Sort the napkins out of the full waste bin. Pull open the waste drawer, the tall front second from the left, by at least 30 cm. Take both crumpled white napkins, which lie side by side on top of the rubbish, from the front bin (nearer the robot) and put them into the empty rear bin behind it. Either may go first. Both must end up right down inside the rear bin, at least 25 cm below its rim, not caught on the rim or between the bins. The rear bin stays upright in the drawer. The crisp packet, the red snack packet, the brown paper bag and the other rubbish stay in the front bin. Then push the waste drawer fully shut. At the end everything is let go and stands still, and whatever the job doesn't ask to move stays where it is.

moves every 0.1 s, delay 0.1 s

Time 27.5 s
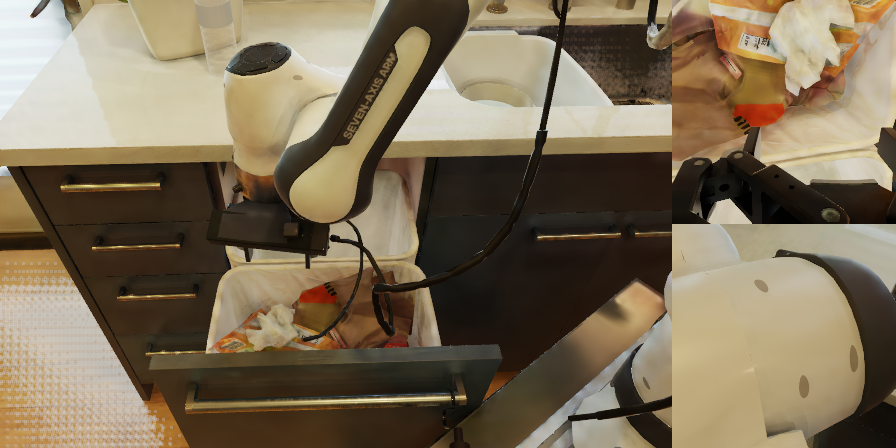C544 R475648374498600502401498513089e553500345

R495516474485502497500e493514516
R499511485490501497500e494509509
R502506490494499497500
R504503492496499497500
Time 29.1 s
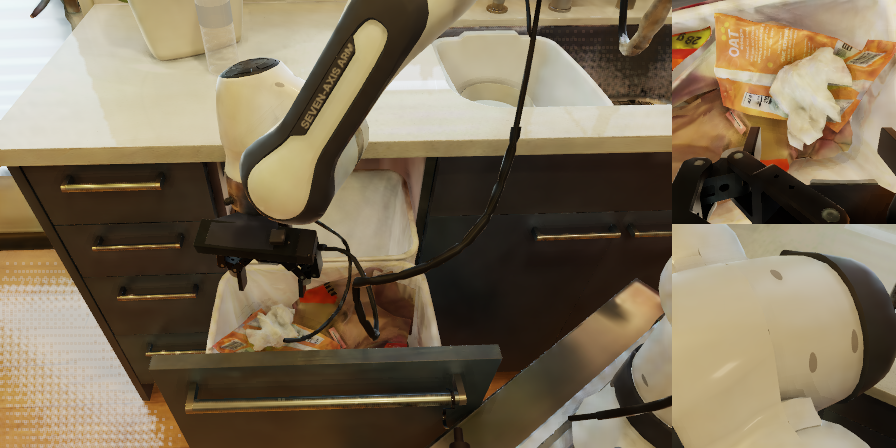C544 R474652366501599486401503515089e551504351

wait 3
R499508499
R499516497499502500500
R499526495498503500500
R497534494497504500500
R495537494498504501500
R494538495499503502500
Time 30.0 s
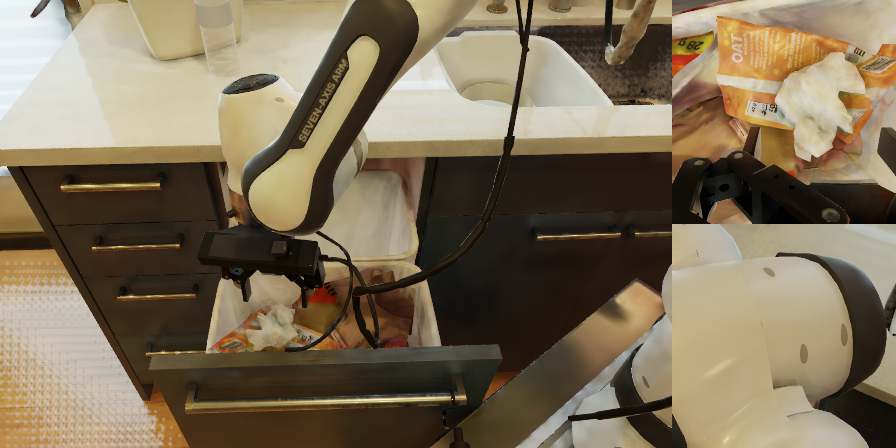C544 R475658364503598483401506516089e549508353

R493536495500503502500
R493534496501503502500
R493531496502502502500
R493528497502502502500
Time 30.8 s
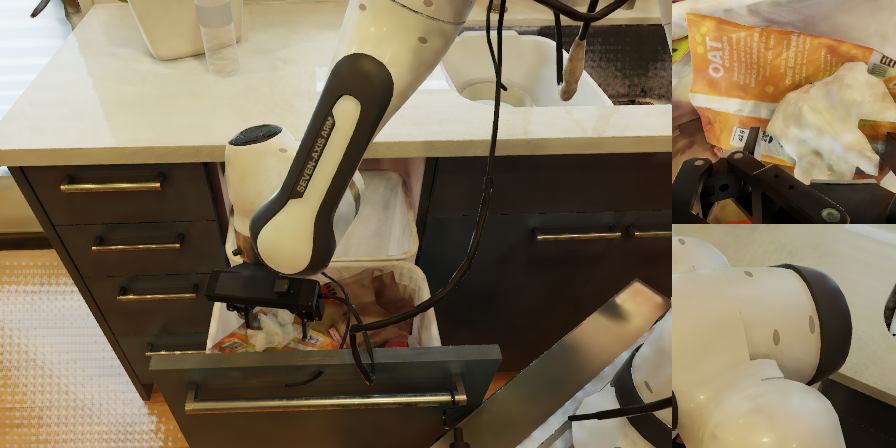C544 R475674361503598481401506516089e542518358

R496504500502502501460
R496504500502502501460
R498504499502502501460
R503507498501503500460
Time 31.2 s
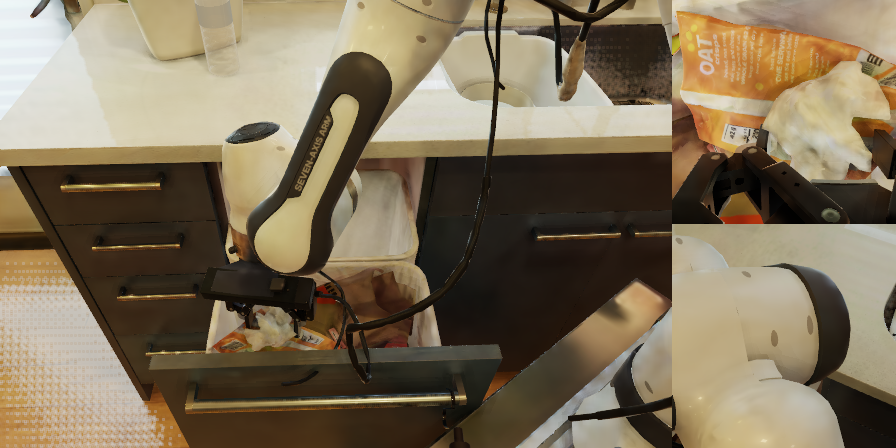C544 R473673362501598482401504516072e541517358

R506509497500503500460
R506509497500503500460
R506509497500502500460
R506509497
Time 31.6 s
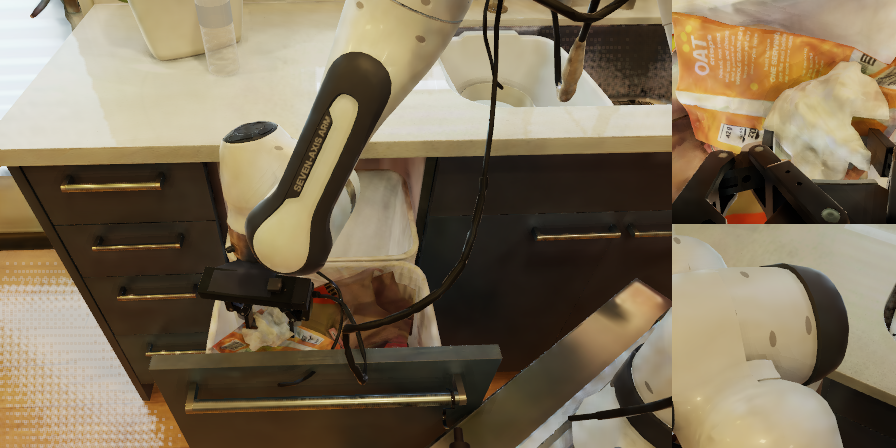C544 R472672362501598483401504516069e541517357

R506509497
R506509497
R506508497
R506501497
R506494497
R506479497
R506464497
R506448502504501500490e522460473
R507435507508499500490e524451461
R508431512513497499490
R510431514517495499490
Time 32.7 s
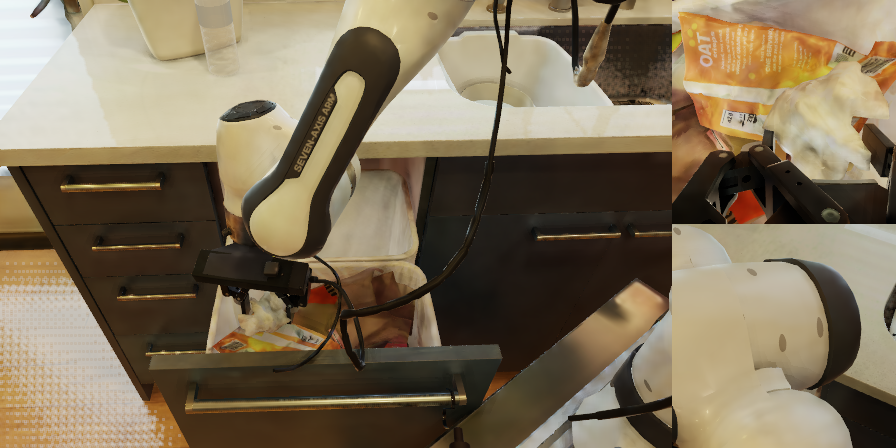C544 R471663365500599486401502517069e545512354

R511442511516495499490
R513453510515496499490
R514469506510499499490
R513481503506500498490
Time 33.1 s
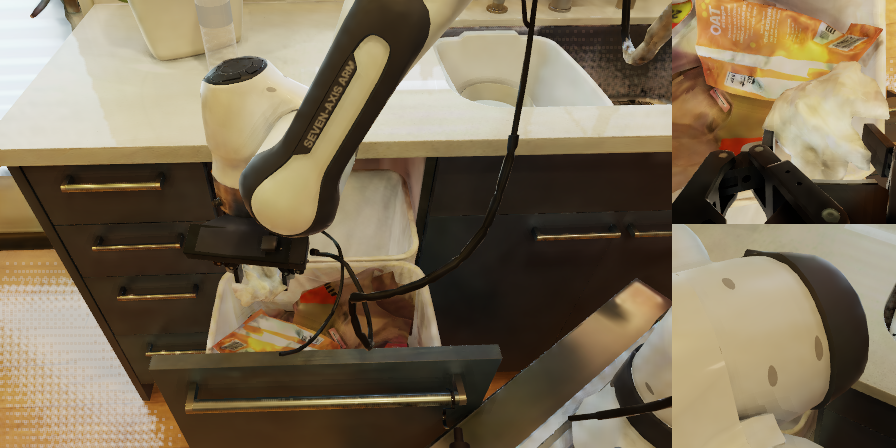C544 R470649369499600499401499512069e549502344

R512489501504501498490
R510492500503501499490
R508492499
R507492499
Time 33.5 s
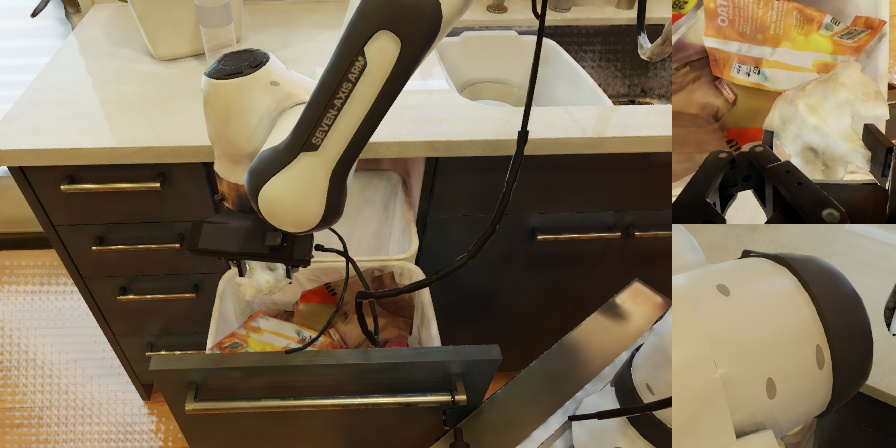C544 R472647370500600501401499511069e550500342

R506492499
R504493499
R502495499
R501498499
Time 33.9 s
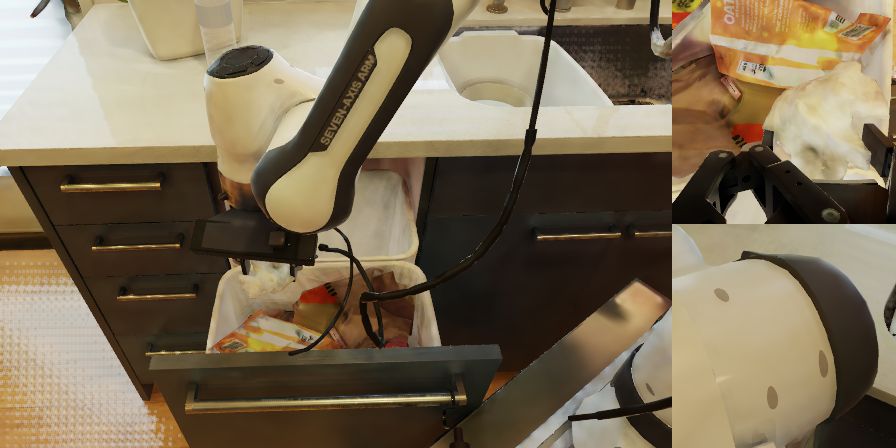C544 R473645370500600503401499512069e551499340

hold
R499502499
R498502500
R498502500
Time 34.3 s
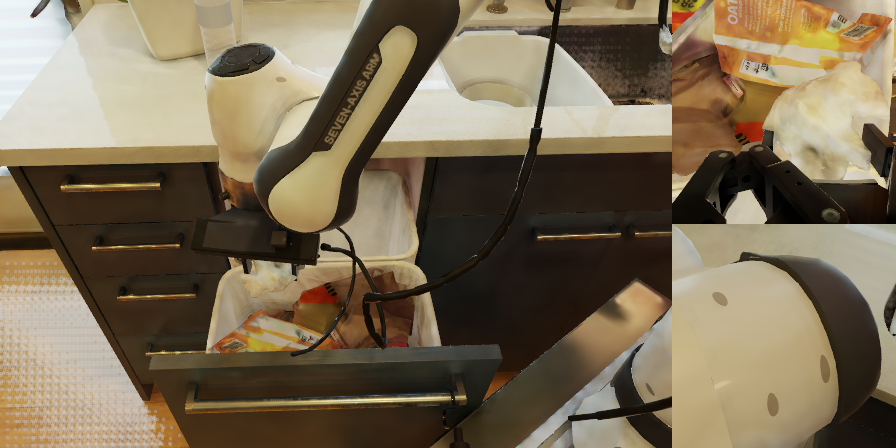C544 R474645369500600504401500512069e552498339

R498502500
R498502500
R498502500
R498502500
R498502500
R499501509503498500490
R501501519506497499490
R504500540514494499490
R506499557520491499490
R507501570525490499490
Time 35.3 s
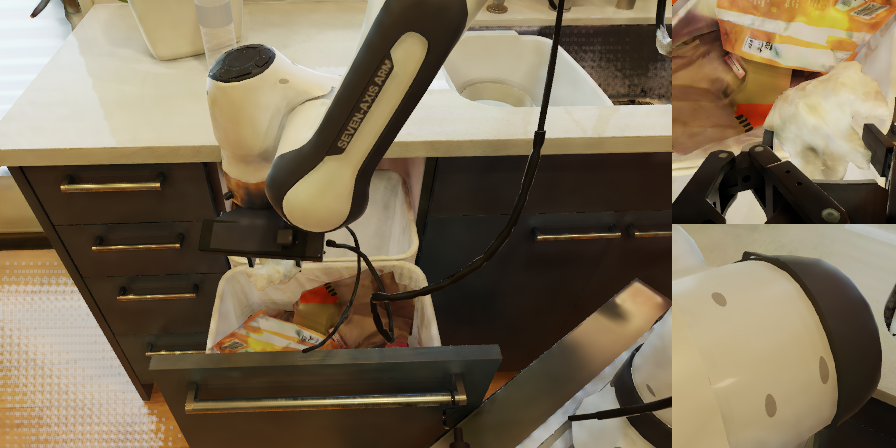C544 R476645376501599513400500507069e552498339

R508504575526490499490
R507511575526493500490
R505517573524495500490
R503523569522497501490
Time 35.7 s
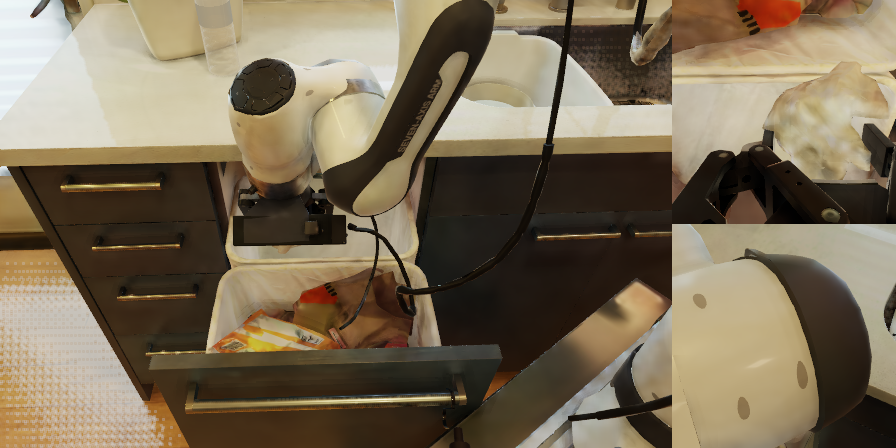C544 R480644398501591540400501498069e549500340

R501528566520498501490
R497537556515498502490
R495544547511499501490
R493550536506499501490e463546521
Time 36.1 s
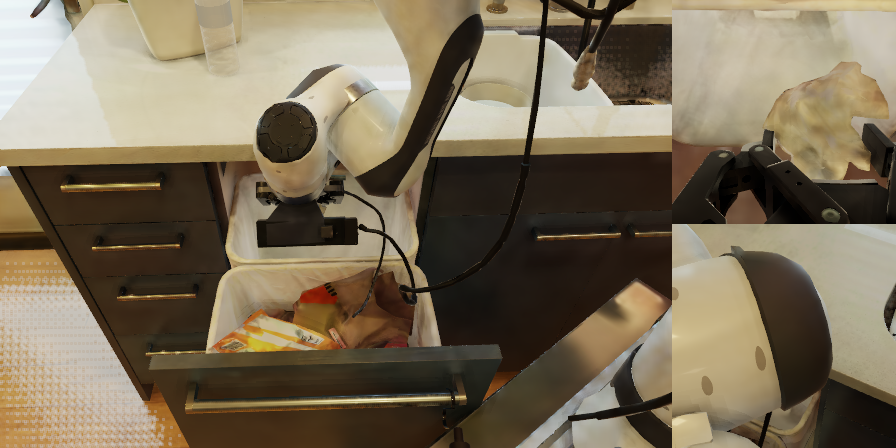C544 R483651417499581558400501497069e541507345

R492553529503499500490
R490554525
R490555522
R490550520
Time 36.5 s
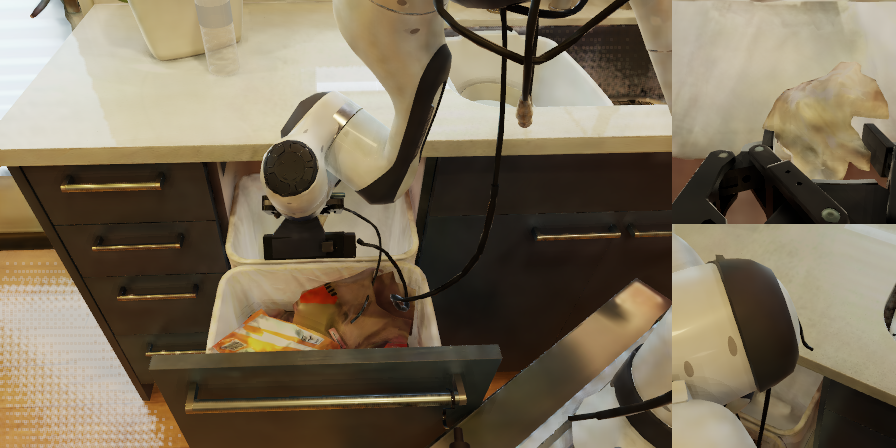C544 R483664425500578562400501498069e533519350

R492544518
R493531513498498502490
R494520508498498502490
R495511505498498502520
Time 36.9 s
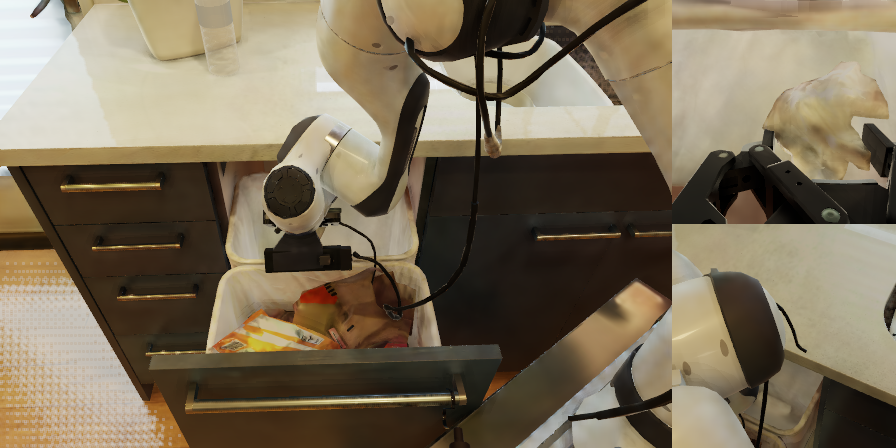C544 R482675429500578563400502498069e528528353

R496506503498498501520
R497504502497498501520
R497504501497498501512
R499504501
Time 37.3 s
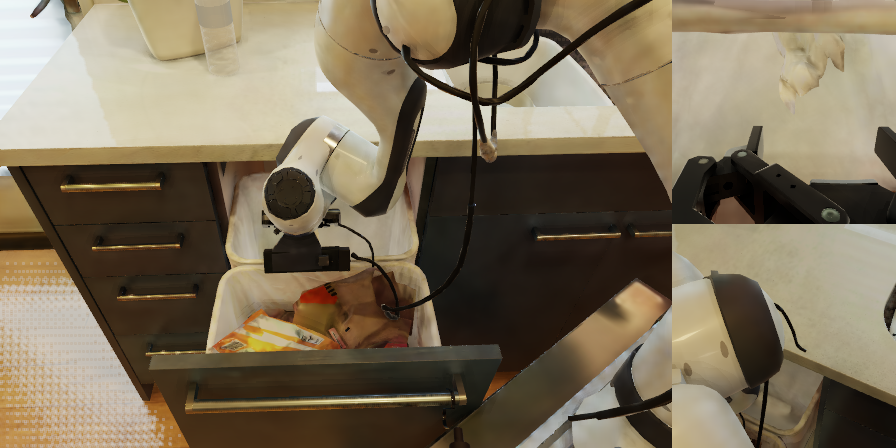C544 R481676430498578563400500497087e528530354

R500504501
R500503500
R500502500
hold
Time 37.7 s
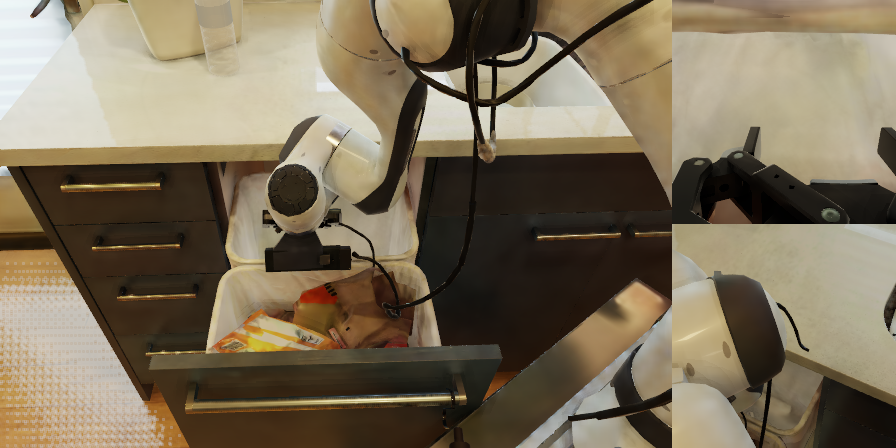C544 R481677430497579561400500496089e528531355

hold
hold
hold
hold
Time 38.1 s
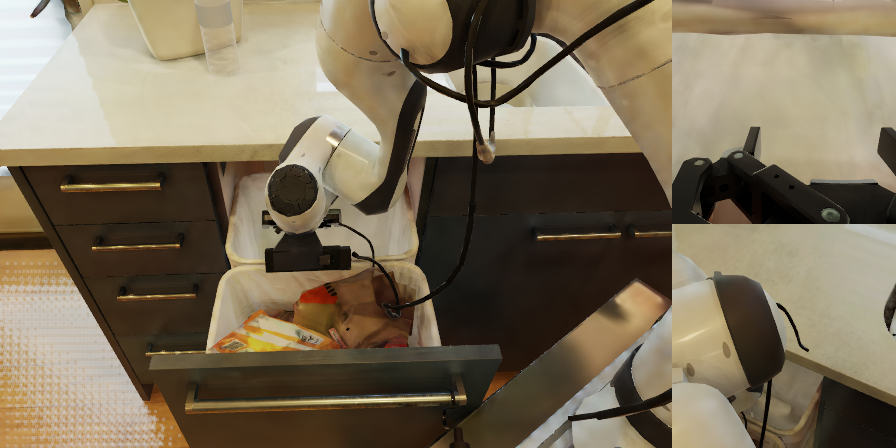C544 R481677430497579561400500496089e528531355

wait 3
R500492495
R500486490
R500470479499501500500
R501455469
R503439457497501500500
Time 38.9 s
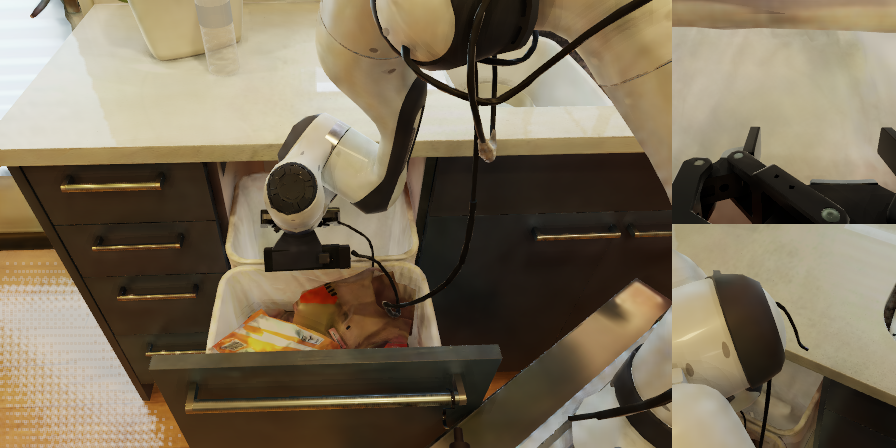C544 R480675429497579561400500495089e528528354

R506428449496501499500
R510424447488502499500
R513426450482502498500
R516443461484502498500
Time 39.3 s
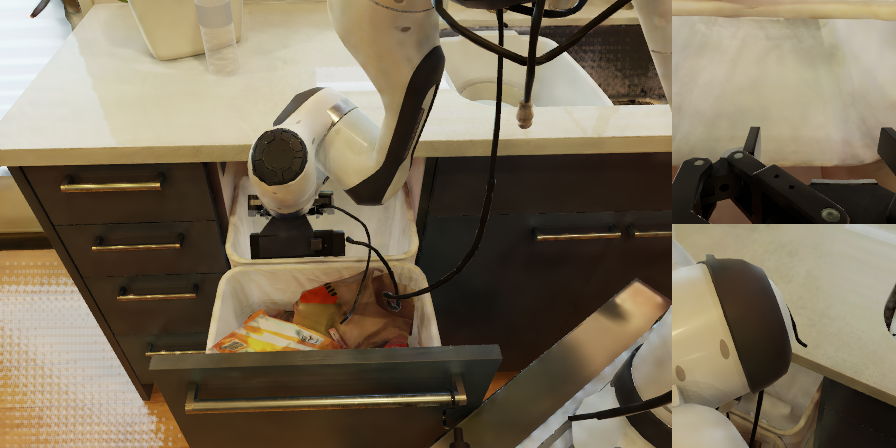C544 R477658419497583556400499495089e534515347

R518454470482501498500
R519471476484500499500
R517474477480500498500
R515481479484500498500
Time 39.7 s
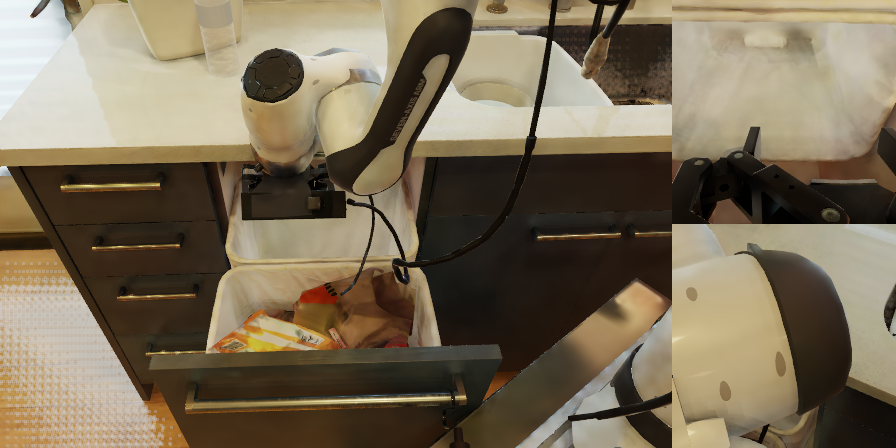C544 R478644413497591541400499496089e546504344

R513475477479500498500
R514470475475501496500
R514466472471501496500
R512463473471500496500
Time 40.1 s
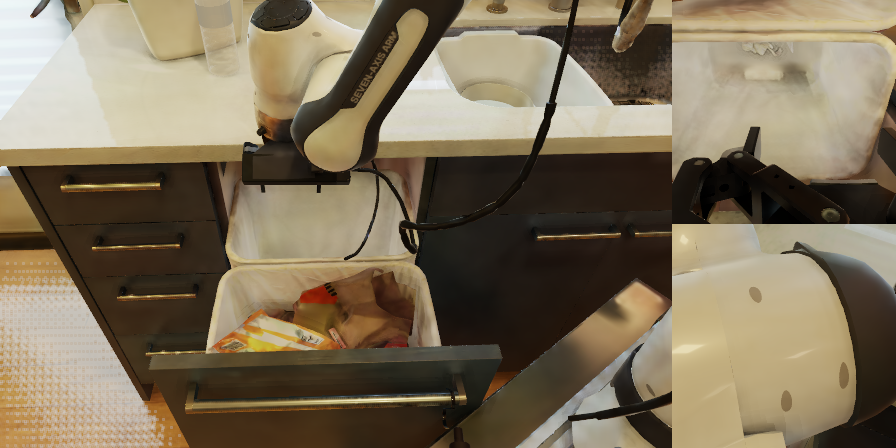C544 R479638411496598522400497496089e553500346

R510470476476499496500
R507478477480499496500
R505489478486499496500
R504496479490499497500
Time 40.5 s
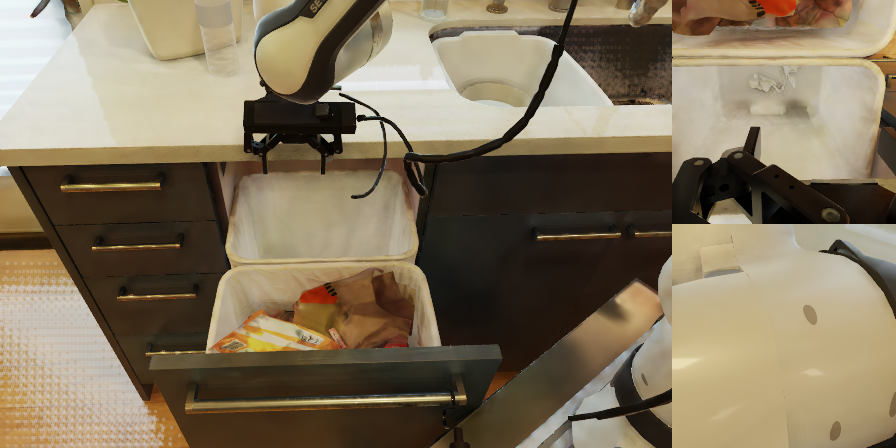C544 R481628409497600502400497496089e559498345

R504500480493500497500
R504501481494500497500
R505501482494501497500
R505501482494501497500
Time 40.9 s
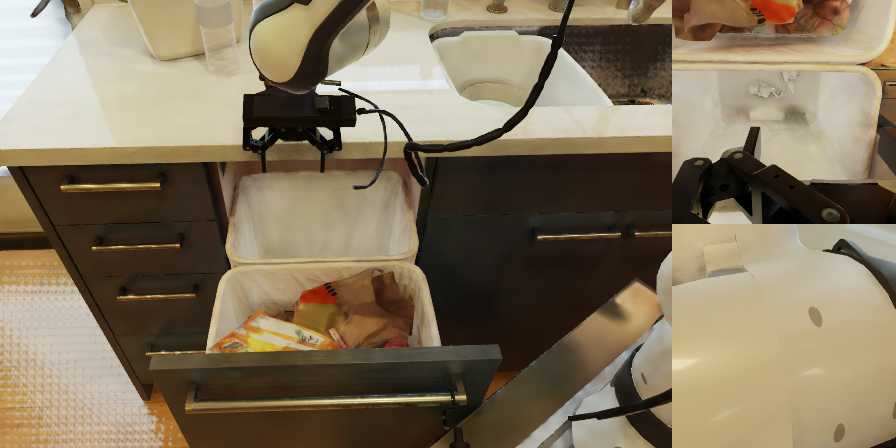C544 R480627408498600499400498495089e559498345

R504500485495501497500
R503499491497500498500
R503498496
R502498499
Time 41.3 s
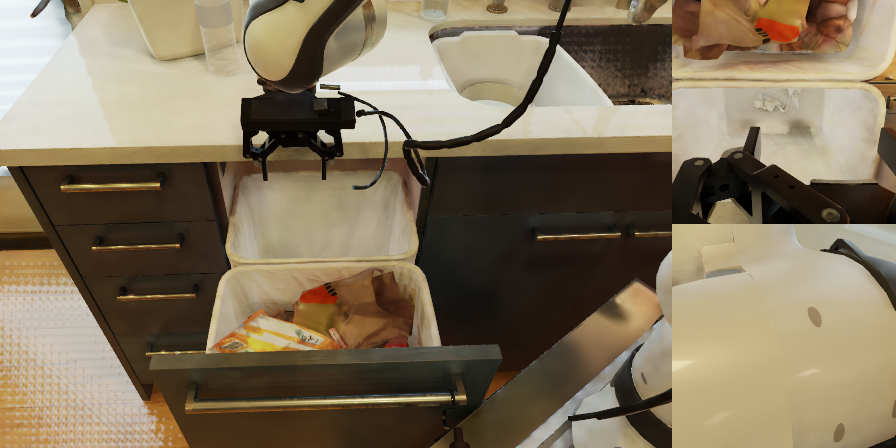C544 R481628404500600495400500496089e559497345

R502498501
R501498501
hold
hold
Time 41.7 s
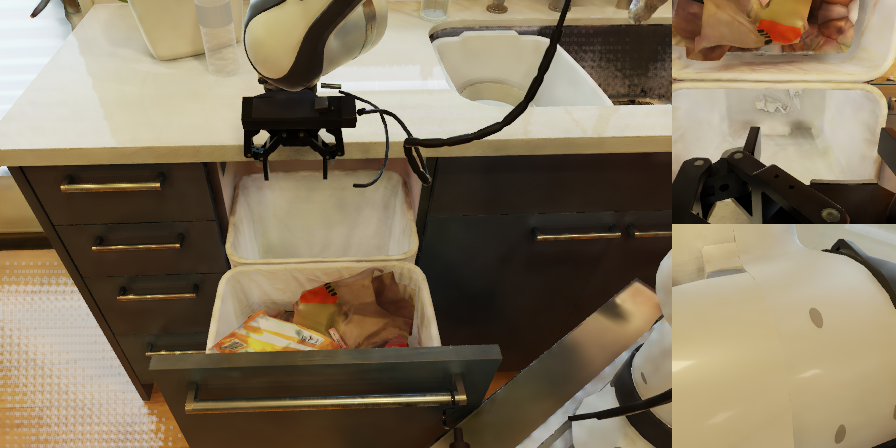C544 R482628404500600494400500496089e559497345

hold
hold
hold
hold
R500498490502500499460
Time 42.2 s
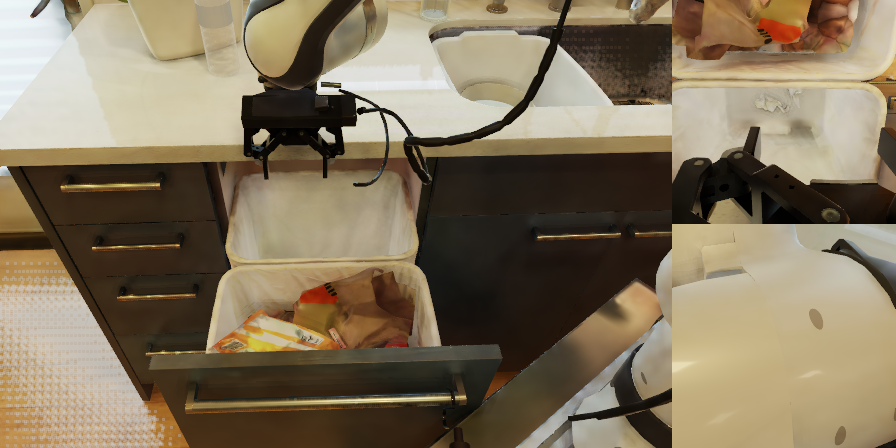C544 R482627404500600495400500496089e559497345

R499496481504500497460
R499490460508501494460
R500485443513502492460
R501480427517502490460
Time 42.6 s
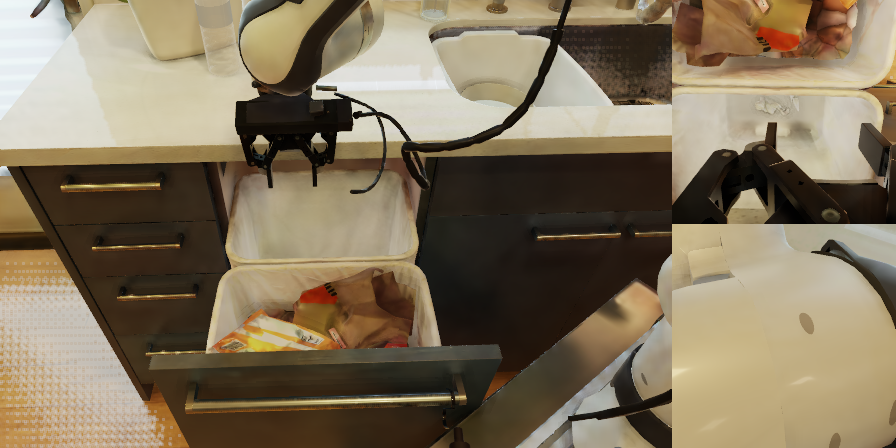C544 R480627399502600497400502495061e559496341

R503477418519503489460
R506477415519503490460
R508479416519503491464
R510484419518503493474
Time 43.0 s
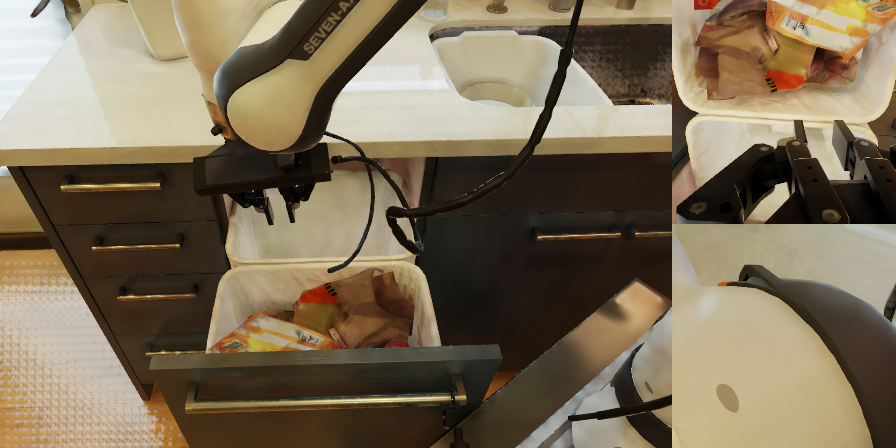C544 R479621373513599511401513496022e561490327

R510488421516503495483
R509493421515503497493
R507495422514503498500
R506497422513503498500
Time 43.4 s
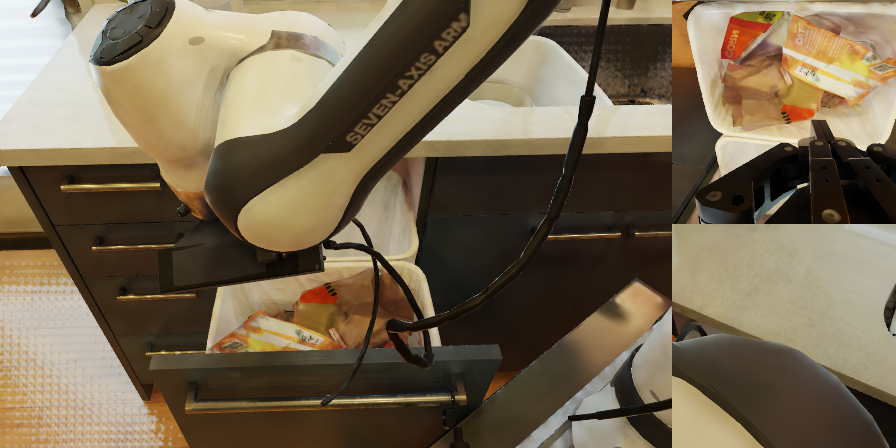C544 R481618347520595523402521499001e565487314

R504498422512503499500
R502499422512502499500
R500500422512502500500
R497512428511502500500
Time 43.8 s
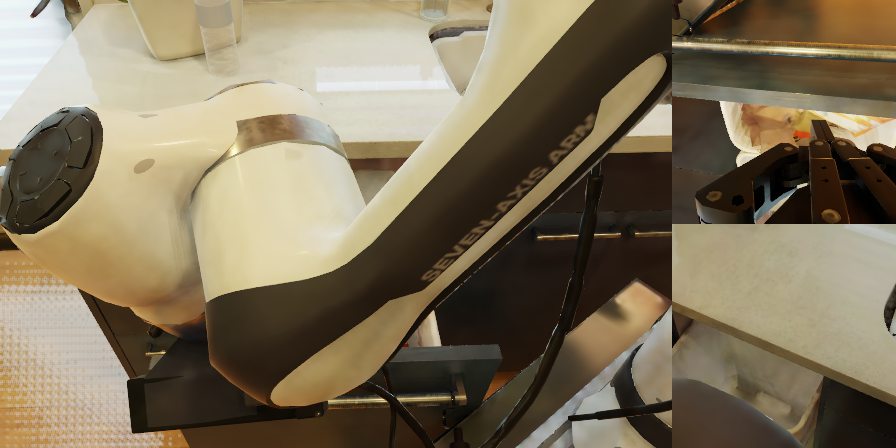C544 R484617321524591533403524503001e565487308

R493525432510502500500
R490547454506502500500
R488566472502503500500
R488575493500504500500
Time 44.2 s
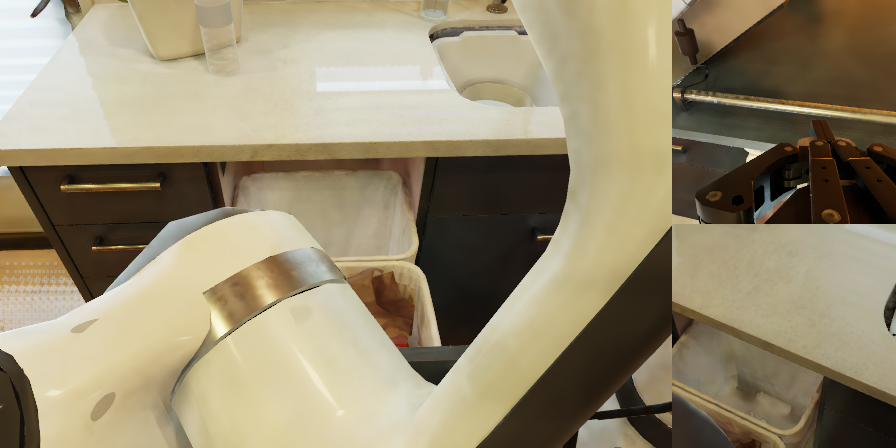C544 R487622303523587543403524504001e559489307

R487579504498504500500
R486563513497503501500
R486545518497502502500
R486527519497501503500
